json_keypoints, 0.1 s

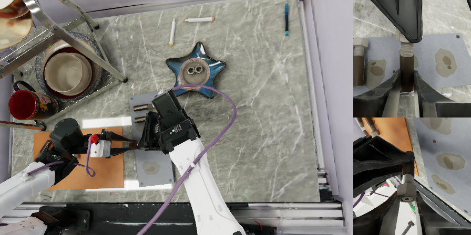R 279 -7 104, -8 72 -68, -12 -69 -72, 25. L 275 41 71, 2 -96 -27, -100 -4 7, 20. Camera 304 -194 707, 10 15 -98, 3 -99 -14
{"right": {"points": [289.4, -93.8, 186.0, 282.2, 8.7, 120.0, 276.8, -22.5, 87.7]}, "left": {"points": [272.1, 156.4, 103.7, 254.8, 40.1, 72.5, 295.0, 41.9, 69.7]}}

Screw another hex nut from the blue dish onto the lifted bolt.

{"right": {"points": [289.4, -93.7, 186.1, 280.7, 0.2, 111.2, 278.4, -13.5, 96.9]}, "left": {"points": [272.4, 157.5, 102.1, 268.3, 41.9, 68.8, 288.3, 43.2, 67.6]}}
